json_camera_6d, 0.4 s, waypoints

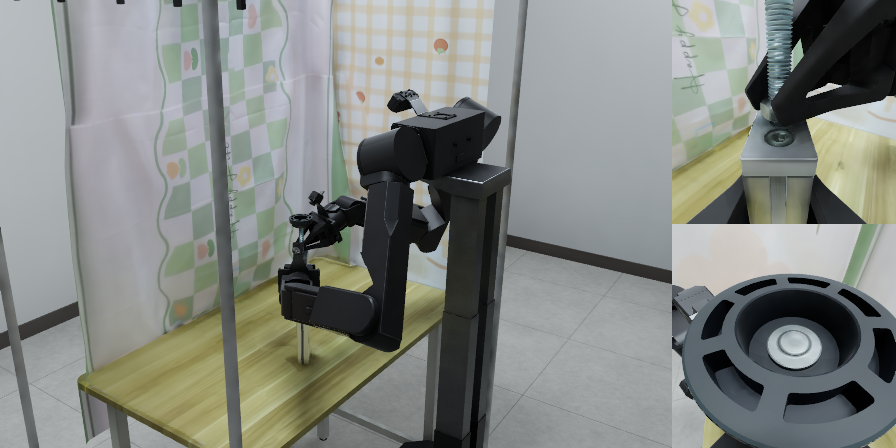R -87 54 1757, -72 56 -41, -63 -27 73, 20. L -88 111 1775, 3 -34 94, 100 1 -3, 30. Camera 979, 0 -94 -34
{"right": {"position": [-0.087, 0.054, 1.757], "rotation": [-0.296, -0.780, -0.551, -0.629, -0.275, 0.727], "gripper": 0.020}, "left": {"position": [-0.088, 0.111, 1.775], "rotation": [-0.001, -0.939, -0.343, 0.999, 0.011, -0.031], "gripper": 0.030}}

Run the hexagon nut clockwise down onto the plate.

{"right": {"position": [-0.088, 0.061, 1.752], "rotation": [-0.376, -0.824, -0.424, -0.356, -0.294, 0.887], "gripper": 0.007}, "left": {"position": [-0.088, 0.111, 1.774], "rotation": [-0.005, -0.940, -0.342, 0.999, 0.008, -0.036], "gripper": 0.000}}
